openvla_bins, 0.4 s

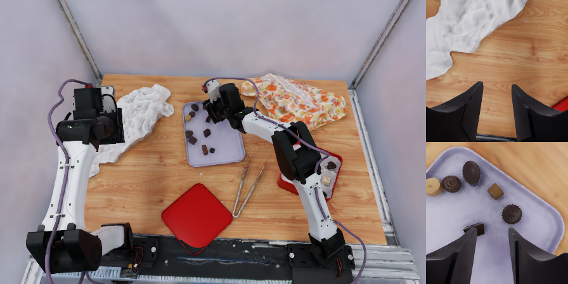R 1 -128 1141, -51 -31 80, 74 -64 21, 37. L -297 -20 875, -4 -15 99, 100 -7 3, 32. Camera 976, -1 -52 -86

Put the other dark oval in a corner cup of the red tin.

102 115 141 132 109 136 114 128 128 128 128 128 128 92
